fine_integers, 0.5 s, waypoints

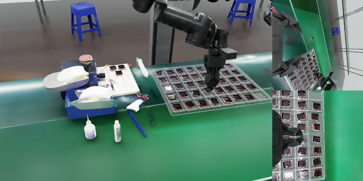R 400 54 30, 20 -1 -98, -3 -100 0, 2. L 267 459 247, 76 -28 -59, -36 -93 -2, 92. Camera 1150 -482 650, -78 18 -60, 22 98 0
39981,5432,3016,31210,-453,3234,215,26711,45893,24722,26327,-5095,13377,9240

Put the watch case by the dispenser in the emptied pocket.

39921,5467,1613,31197,-434,3235,1463,26711,45893,24722,26327,-5095,13377,9240
